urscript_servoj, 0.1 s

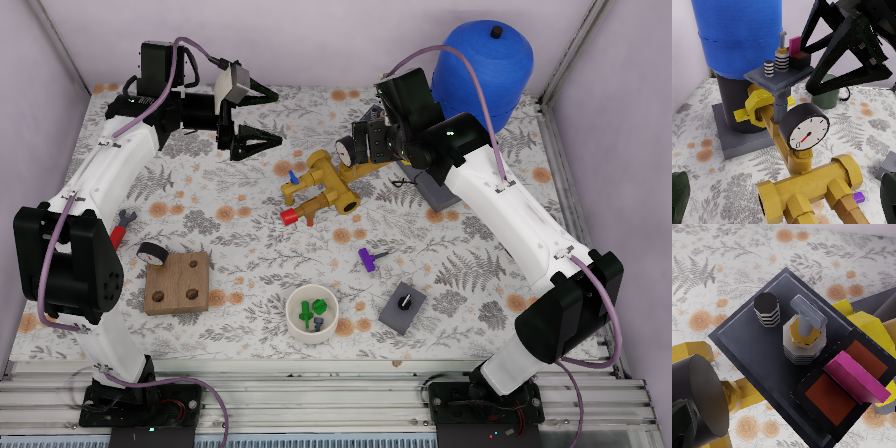R joints 32 92 94 -50 15 15, 393 -119 284, 69 11 -72, 18 -98 1, 92. L joints -10 104 92 -27 70 36, 403 76 312, 11 -97 -22, -99 -11 1, 92. Camera -161 4 956, 49 -4 -87, -1 -100 4
servoj([0.5550, 1.6096, 1.6486, -0.8709, 0.2579, 0.2555]) # right
rq_move(4) # right
servoj([-0.1689, 1.8104, 1.6115, -0.4748, 1.2176, 0.6320]) # left
rq_move(2) # left

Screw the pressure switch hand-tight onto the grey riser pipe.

servoj([0.4445, 1.5466, 1.6121, -0.8160, -0.0445, -0.0584]) # right
rq_move(0) # right
rq_move(1) # left
